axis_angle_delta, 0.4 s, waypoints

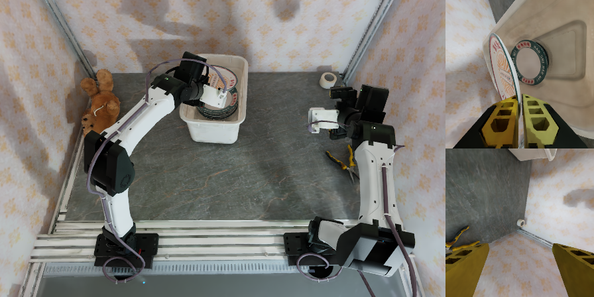R 340 -343 282, 78 5 -62, 62 11 78, 93. L 460 54 241, 64 -26 -73, -68 26 -69, 5. Camera -170 -5 946, 50 0 -87, -1 -100 0

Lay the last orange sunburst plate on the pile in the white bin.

right position: -1.0 0.5 -2.6; rotation: 0.35 0.93 0.09 7.1; gripper: 9.4
left position: 1.2 -0.6 2.4; rotation: -0.33 -0.89 0.31 5.9; gripper: 0.0
